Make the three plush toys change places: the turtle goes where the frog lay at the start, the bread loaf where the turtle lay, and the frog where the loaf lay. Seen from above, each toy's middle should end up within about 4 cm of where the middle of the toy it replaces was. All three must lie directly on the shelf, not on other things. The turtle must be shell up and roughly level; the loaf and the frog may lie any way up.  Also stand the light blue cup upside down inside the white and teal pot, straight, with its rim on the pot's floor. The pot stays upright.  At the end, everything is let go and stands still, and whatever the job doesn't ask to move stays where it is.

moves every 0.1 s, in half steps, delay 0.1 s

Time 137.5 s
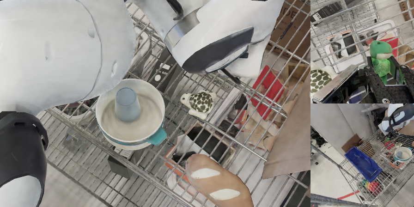C565 R535719376507598520581483556032e449606291

R377468493
R384478489
R385480487
R386480485
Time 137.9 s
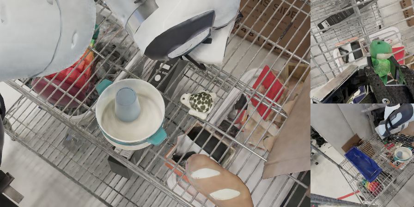C565 R521716380507598519581483556032e441597294

R386478483
R382478484
R380476483
R380476483
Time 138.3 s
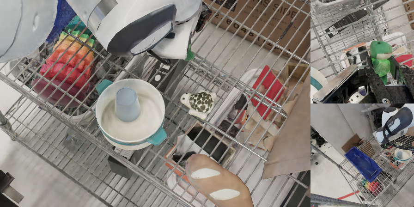C565 R507717382507598519581483556032e434591296

R381480488
R383484488
R388486490
R417486486
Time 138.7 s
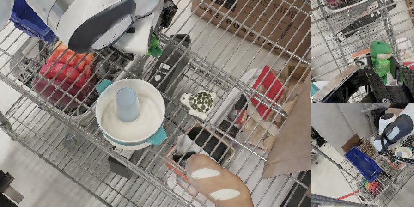C565 R492717384507598518581483557032e427587297

R436498485501500502490
R451508483
R457514483
R460516486
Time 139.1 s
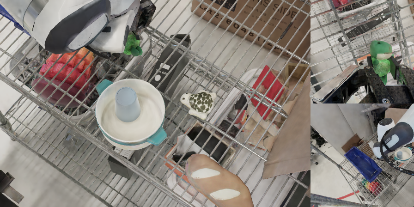C565 R484718384508598518580484557032e423585297

R465512490503502505490
R472514490503504503490
R476512489503504503490
R479514487
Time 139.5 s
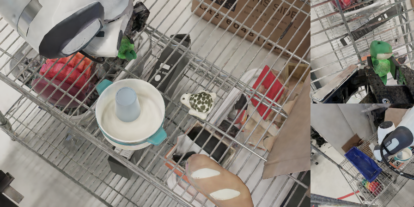C565 R481721384507598517580484557032e422586298

R479514487
R479514487
R479514487
R481508488
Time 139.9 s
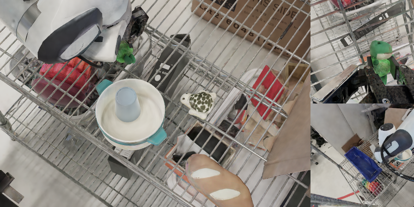C565 R481724383508598517581484557032e422587299

R483504489
R482498491
R482496491
R482496491
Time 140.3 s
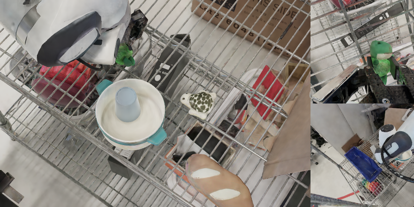C565 R481725383508598517581484557032e422588299

R482496491
R484496491
R484494489
R486494490
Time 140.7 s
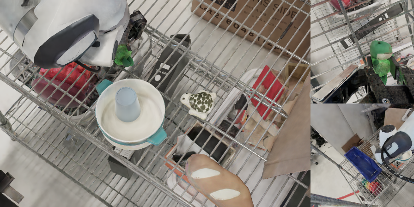C565 R480725383508598519582483555032e422588299

R492494491
R499494496
R502494499
R506494502
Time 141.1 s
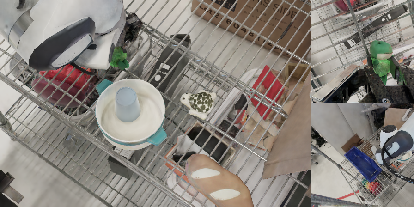C565 R478725381506598518581484556032e422586298

R505496504
R503498503
R501500502
hold
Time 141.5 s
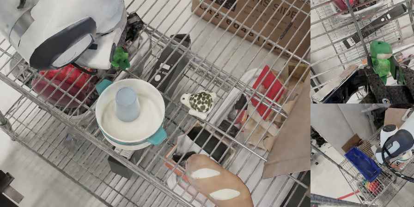C565 R478724381506598519581484556032e422586298

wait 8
R501500502500500500530
R501500502500500500530
R501500502500500500530
R501500502500500500523
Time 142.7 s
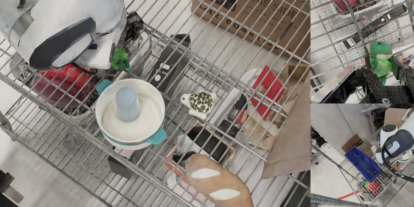C565 R478724381506598519581484556043e422586298

R501500502500500500514
R501500502500500500506
hold
hold
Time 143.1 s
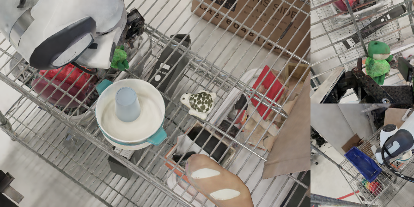C565 R478724381506598519581484556062e422585298

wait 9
R494476492498496499500
R488448484497492497500
R505412468492480493520
R520382447484470489520
R540388428481468488518
R551404419480468490509
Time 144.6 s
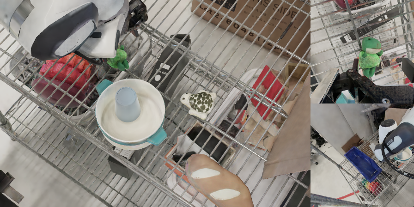C565 R481715381508598517575483563077e421581296

R556428414482470491500
R542456429485478494500
R543466431485478494500
R549468433483476493500
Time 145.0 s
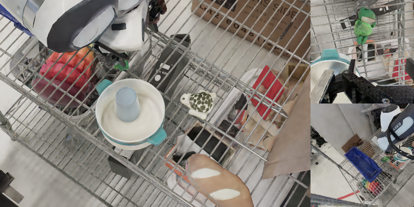C565 R491705373510599512566484574082e422574291

R558462430484472491500
R547466441487478494500
R550466442487478494500
R555470441485476494500
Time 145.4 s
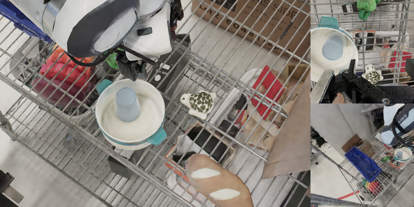C565 R500702366513599507557487581082e424572289

R567472436483474493500
R551476448485478495500
R550504465485478495500
R544526479485478495500
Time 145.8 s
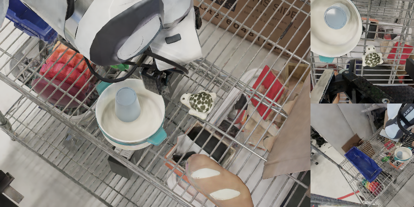C565 R509700359515599503547490588082e427572287

R543542488485478494500
R543550494487480494500
R534542499489484495500
R525538501493488496500
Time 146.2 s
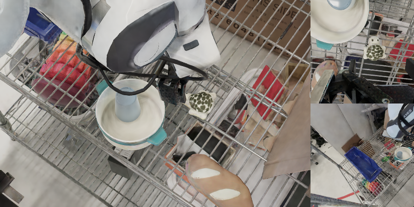C565 R514704356516599499539495592082e430575288

R514532502495490496500
R508528500495490496500
R508524502495492496500
R508520502497492495500
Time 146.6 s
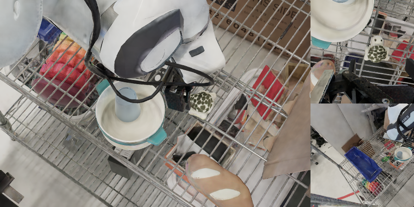C565 R515709355516599496536497593082e432579290

R510520503497492495500
R510520503497492495500
R512520503499492496500
R512514503499494496500
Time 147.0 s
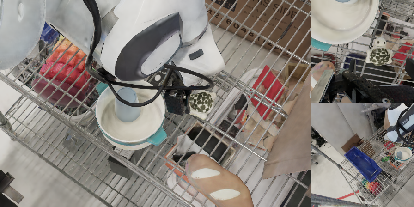C565 R515712354516599495534499594082e432581291

R511508505500494494500
R511504505500496494500
R510500507502496494500
R508500507502496494500
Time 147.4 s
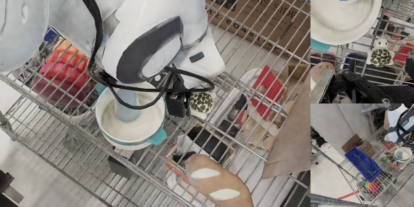C565 R515714354516599495534500594082e433582292

R508500507502496494500
R507502504
R504502501
hold
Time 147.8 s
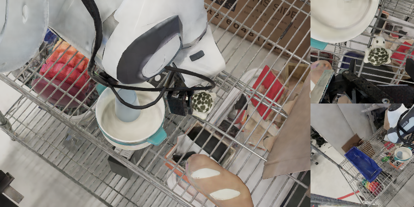C565 R516714355518598496532498595082e433582292

hold
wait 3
R510522503500496500500
R519544506500492500500
R521544506500492500500
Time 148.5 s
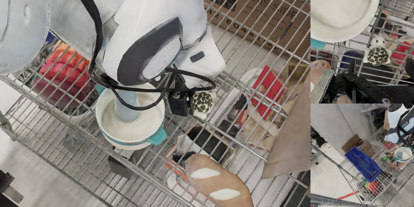C565 R517715355519598496531498595082e433583292

R523552507498488499500
R523550507498484499500
R518540509500486500500
R514536508500488500500
